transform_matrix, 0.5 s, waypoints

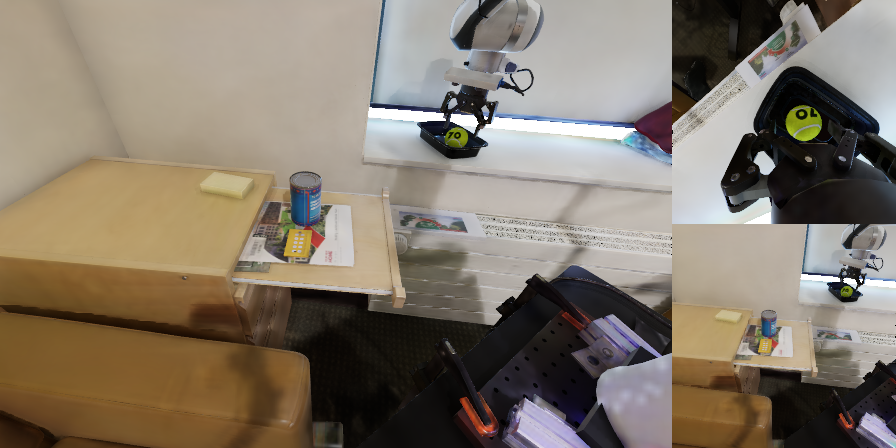R 620 -433 98, -2 2 -100, 97 26 -2, 86. Camera 140 356 407, 62 -45 -64, -54 -84 6
matrix: -0.259 0.966 -0.022 0.620 0.966 0.259 0.018 -0.433 0.023 -0.017 -1.000 0.098; gripper: 0.086

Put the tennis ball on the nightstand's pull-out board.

matrix: -0.268 0.963 -0.001 0.624 0.963 0.268 0.002 -0.437 0.002 0.000 -1.000 0.063
